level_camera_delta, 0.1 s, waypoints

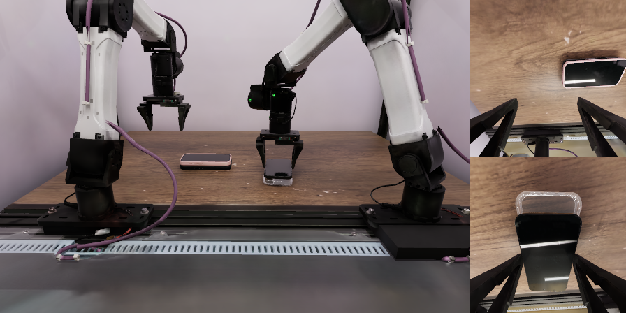R 119 268 732, 0 100 -4, 99 -1 -16, 71. L -203 181 814, -1 100 -1, 100 1 -9, 87. Camera 303, 0 32 95, 100 0 0

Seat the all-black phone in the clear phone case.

R502492509504501501489 L500500500501500500501
